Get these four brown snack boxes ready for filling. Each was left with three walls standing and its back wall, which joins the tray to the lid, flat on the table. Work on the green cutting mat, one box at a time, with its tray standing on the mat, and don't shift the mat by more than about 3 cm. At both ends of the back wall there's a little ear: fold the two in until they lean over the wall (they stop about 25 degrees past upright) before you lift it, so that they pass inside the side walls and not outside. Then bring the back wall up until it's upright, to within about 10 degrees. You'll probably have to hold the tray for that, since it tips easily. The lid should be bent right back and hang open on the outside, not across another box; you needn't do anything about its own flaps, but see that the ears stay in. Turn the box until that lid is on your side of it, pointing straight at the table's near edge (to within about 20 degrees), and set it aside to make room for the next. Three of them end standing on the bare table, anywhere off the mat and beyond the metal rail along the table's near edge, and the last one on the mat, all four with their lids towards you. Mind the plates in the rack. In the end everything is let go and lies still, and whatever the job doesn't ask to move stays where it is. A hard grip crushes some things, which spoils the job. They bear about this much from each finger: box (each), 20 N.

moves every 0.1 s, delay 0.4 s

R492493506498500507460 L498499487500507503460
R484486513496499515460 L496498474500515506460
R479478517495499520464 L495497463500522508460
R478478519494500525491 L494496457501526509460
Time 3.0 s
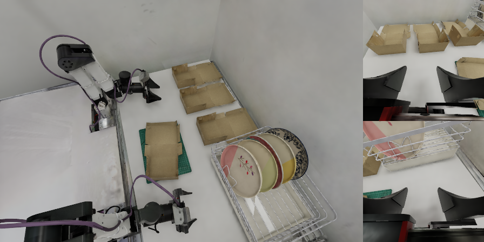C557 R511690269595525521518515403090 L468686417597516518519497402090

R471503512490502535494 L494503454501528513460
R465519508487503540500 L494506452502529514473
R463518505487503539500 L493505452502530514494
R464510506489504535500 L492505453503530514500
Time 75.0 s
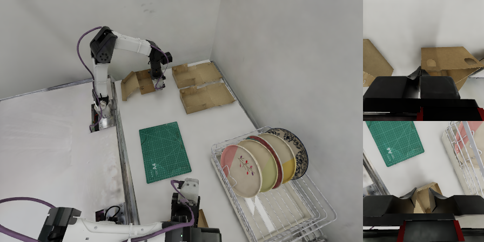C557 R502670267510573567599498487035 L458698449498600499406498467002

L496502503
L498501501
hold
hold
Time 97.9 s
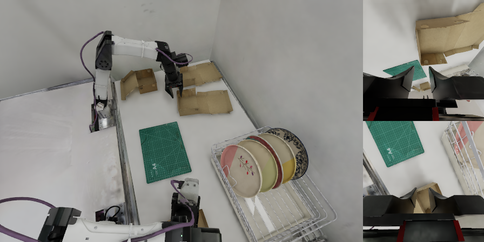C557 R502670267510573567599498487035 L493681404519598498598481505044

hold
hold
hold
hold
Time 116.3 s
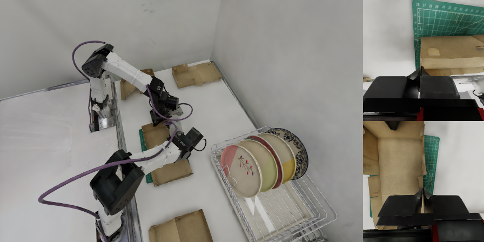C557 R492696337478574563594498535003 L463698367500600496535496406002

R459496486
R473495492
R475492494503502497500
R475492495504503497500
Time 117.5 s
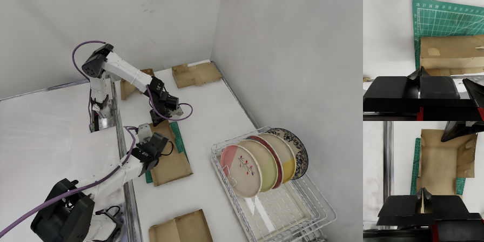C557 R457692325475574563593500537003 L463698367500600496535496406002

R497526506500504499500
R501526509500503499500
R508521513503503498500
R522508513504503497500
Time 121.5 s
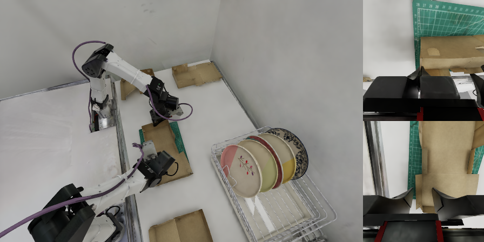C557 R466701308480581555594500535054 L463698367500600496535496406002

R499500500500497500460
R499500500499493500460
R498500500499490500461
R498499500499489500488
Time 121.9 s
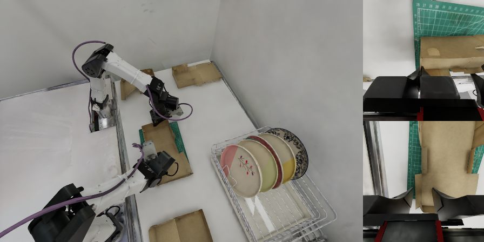C557 R466701308480581555594499535054 L463698367500600496535496406002

R499494503501490500493
R499492504501491501500
R499492504502492501500
R499492504502494501500
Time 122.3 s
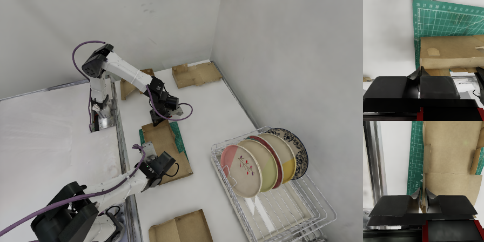C557 R466703307478582552591498541003 L463698367500600496535496406002

R500482507503494500500
R501471510504495499500
R499463512505495500500
R497459514508495500500
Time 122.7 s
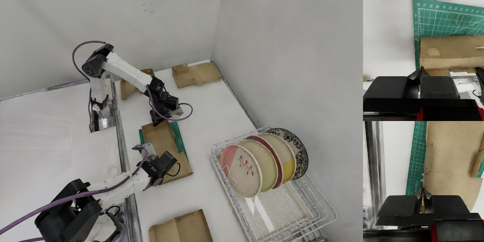C557 R466703307476582552590499544004 L463698367500600496535496407002

R494457518511495502500
R493456521514496504500
R489462526516496506500
R486468529518496508500
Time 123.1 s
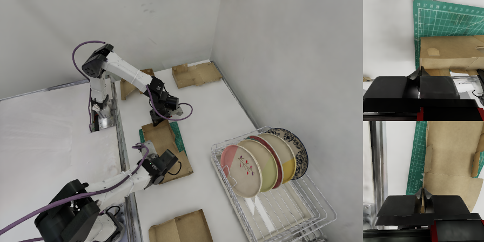C557 R466699308474582551589500545004 L463698367500600496536496407002

R487473526516496506500
R487478527516497507500
R488483526516497508500
R488486526515497507500
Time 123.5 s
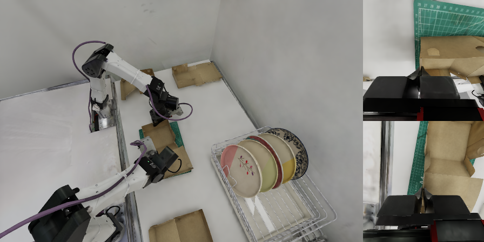C557 R465693310472578556589499545004 L463698367500600496536496407002

R490489522513497506500
R490491520512497505500
R491493519512496505500
R491494519511496505500
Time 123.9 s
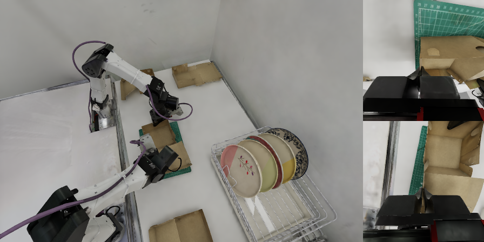C557 R464690316468570564589500545004 L463698367500600496536497407002

R492494517509496504500
R493495515509497503500
R494496514509498503500
R495496512508498502500
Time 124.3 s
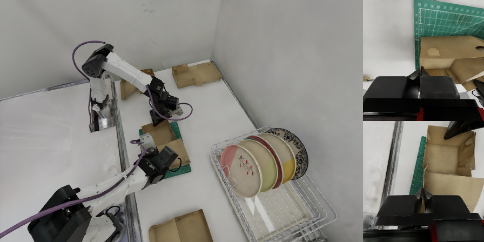C557 R462690319465563569589500545004 L463698367500600496536497407002

R496496510506498502500
R496495508504498501500
R496495507504498501500
R497495507504498500500
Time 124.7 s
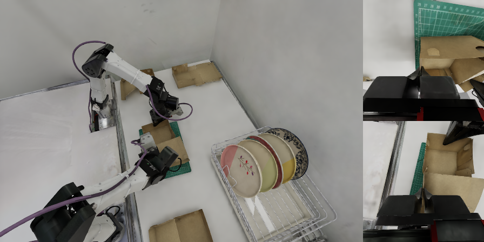C557 R461690321463559572589500545004 L463698367500600496536497407002

R497495507504498500500
R497495506503498500500
R497495505503498500500
R498495504503498500500
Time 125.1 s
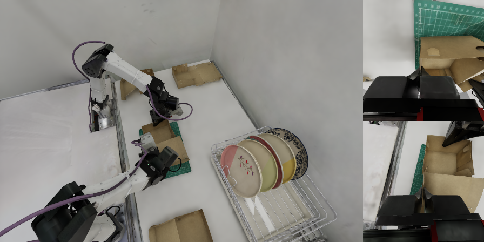C557 R461691322463557573589500545004 L463698367500600496536497407002

R498496503503498500500
R498496503502498500500
R498496503
R498496503
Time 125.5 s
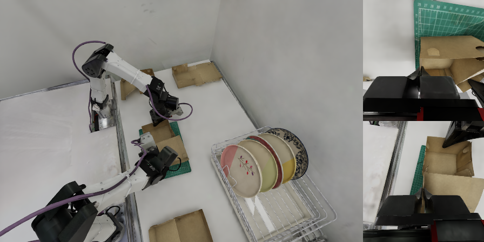C557 R461691322463557573589500545004 L463698367500600496536497407002

R499496502
R499496502
R499496502
R499497502
R499497502
R499497502
R499497501
R500497501
R500497501
R500497501
R500498501
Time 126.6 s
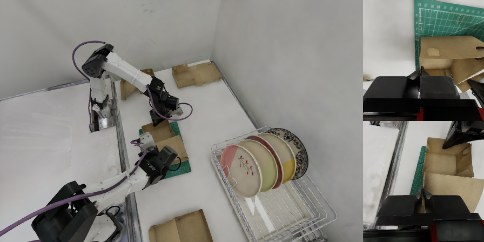C557 R461690323462557573589499546004 L463698367500600496536497407002

R500498501
hold
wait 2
R500499501501500500525 L500500500499502499505
R500499501501500500525
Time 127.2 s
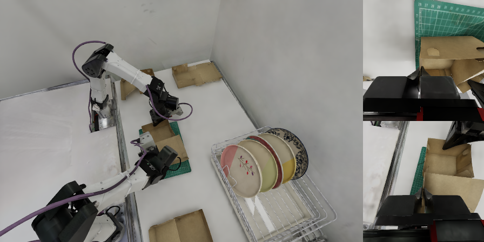C557 R461690323462556573588499547004 L463698367500600497537497407002

R501502499499501500520
R505508494495504499500
R506510493494505499500
R506510493494505499500
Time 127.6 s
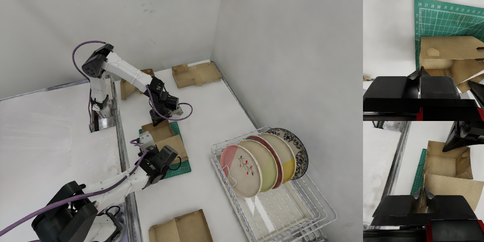C557 R460688324459553574587498549018 L463698367500600497536497407002

R506509493494505499500
R508497486493508498508
R510483478491512498508
R508479478492511499506
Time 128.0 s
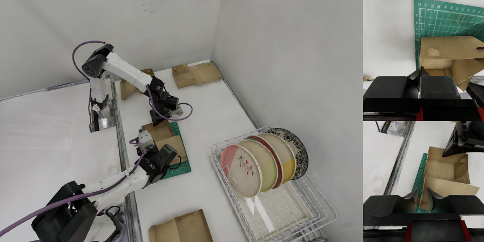C557 R459687325458552575586498550028 L463698367500600497536497407002

R513474473493512499500
R516477470492513500500
R518481466491514501500
R519485462492513501500
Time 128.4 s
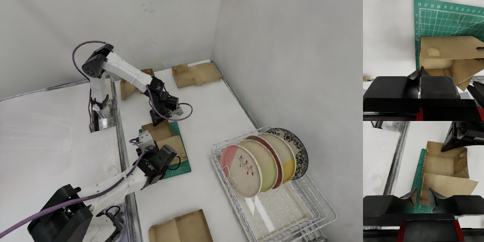C557 R461685321466557575590497544035 L463698367500600497536497407002

R521489460493511500500
R523494458493510501500
R515497469495506500500
R514495470496505500500 L500490502499503500500
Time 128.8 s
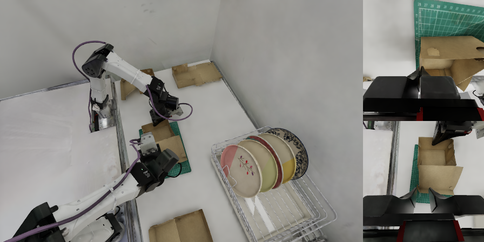C557 R468678313477561576595497531035 L463698367500600497536497407002

R515495468496505500500 L500479504499505500500
R521492463496507499500 L501469506499507500500
R517493471497505499500 L502470504498506499500
R514495472497504500500 L505470503496509498500
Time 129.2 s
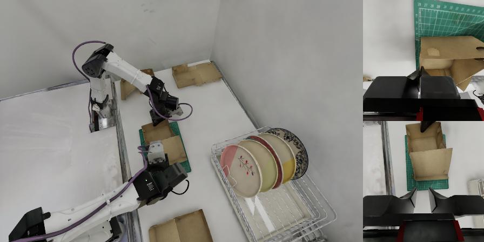C557 R475677303485565575598499520035 L463698367500600497535497407002

R514497470496504501500 L508473502494512496500
R520496464496507502500 L512471503493515495500
R516498471496505502500 L513474500493512494500
R514498472496505502500 L513477500493513494500
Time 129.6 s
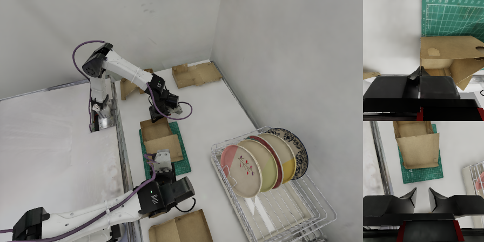C557 R482674293494567574599497511035 L460695372495600502528503404002

R513498470496505503500 L513480501492515494500
R519497464496507503500 L514481503492517494500
R515498470497506502500 L515482500492513493500
R514499472497505503500 L515483499492513493500
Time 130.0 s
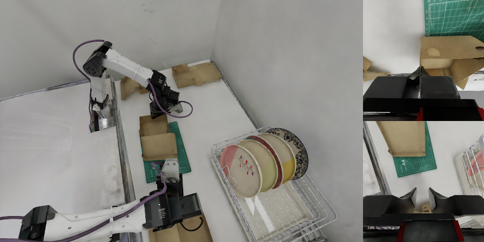C557 R490673284501569572600496502035 L461692376494600503516504401002

R513498471497505503500 L515483499492515493500
R520496465496507503500 L516483502492517493500
R515498472497505503500 L516484499492513493500
R504500485498502503500 L516484502492516493500
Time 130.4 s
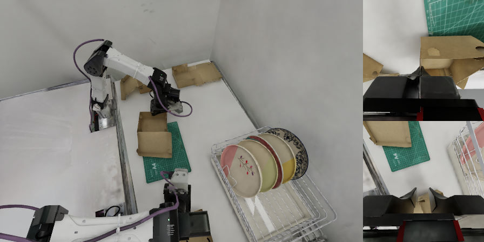C557 R496671274508571570600496493035 L461691380493600503502504400002

R495502496499499504500 L516484505492520494500
R493501500500498503500 L517484510492524494500
R494501500500498503500 L518485512492527493500
R495501500500499503500 L517485512492529493500
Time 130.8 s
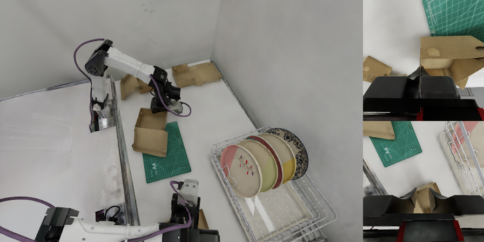C557 R503670265513573567599496485035 L461691384493600504487503401002

R496501500 L517485511492530493500
R498500500 L517486511492530493500
L517486511492530493500
L518487512493530493500
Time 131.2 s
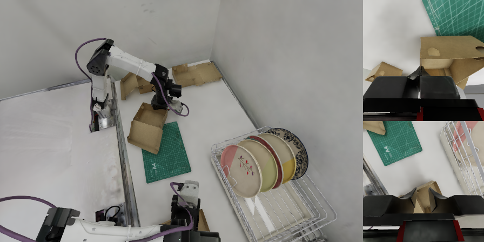C557 R502670265512573567599497486035 L463691391492600504465501406002

L518487511493530493500
L517488511493530493500
L517488511493530494500
L516490511493530494500
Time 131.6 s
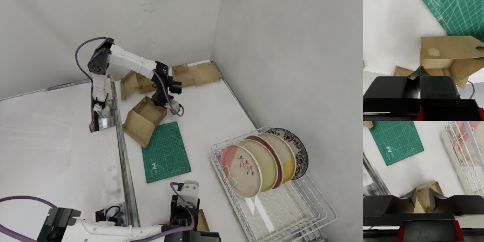C557 R501670265510574567599499486035 L464691398492600505440499420002

L516492511493530494500
L515500509493527494500
L514506506493523494500
L513510502493519493500
